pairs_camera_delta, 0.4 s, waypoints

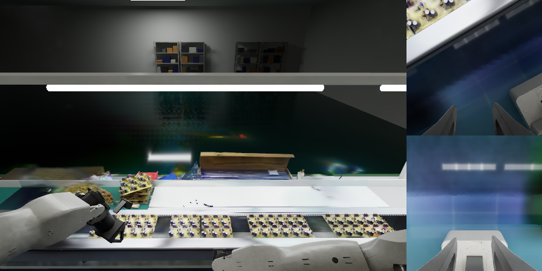R 55 521 666, -1 77 64, 100 1 1, 36. L -316 372 732, 13 79 60, 87 20 -45, 37. Base. Head 0 24. Camera 843, 0 -91 -41

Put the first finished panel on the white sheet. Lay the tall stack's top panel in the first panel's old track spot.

R: position x=-34 y=-11 z=-3 rotation rx=-0.2 ry=+0.2 rz=-0.1 grip=+1 | L: position x=-7 y=-39 z=+21 rotation rx=+1.3 ry=+0.0 rz=-0.2 grip=+1 | base forward=+0 left=+0 turn_left=+0.0
